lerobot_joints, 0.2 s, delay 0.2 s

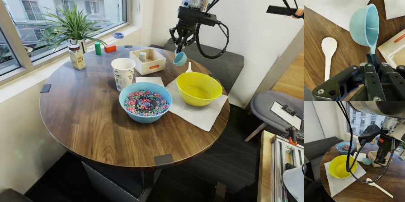R joints -12 16 -3 -95 6 115 44, 644 -144 115, 8 8 -99, 88 46 10, 6. Camera 413 503 404, 34 -66 -67, -84 -53 9
{"j1.pos": -11.5, "j2.pos": 16.0, "j3.pos": -3.2, "j4.pos": -95.2, "j5.pos": 6.3, "j6.pos": 114.9, "j7.pos": 44.0, "grip.pos": 7}

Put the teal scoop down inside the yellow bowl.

{"j1.pos": -6.9, "j2.pos": -2.4, "j3.pos": -2.2, "j4.pos": -116.9, "j5.pos": -2.5, "j6.pos": 123.5, "j7.pos": 52.9, "grip.pos": 0}
